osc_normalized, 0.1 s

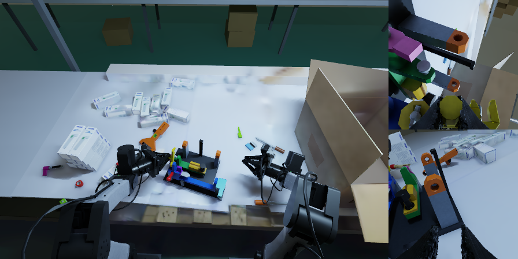R 383 -206 127, 50 85 -18, 81 -53 -25, 22. L 374 127 149, 61 -71 -34, 39 -10 91, 14. Camera -53 -8 872, 62 3 -78, 4 -100 -1

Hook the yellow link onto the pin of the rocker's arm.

[0.000, 0.000, 0.000, 0.000, 0.000, 0.000, 0.55, 0.000, 0.001, -0.006, 0.033, 0.096, 0.002, 1.00]
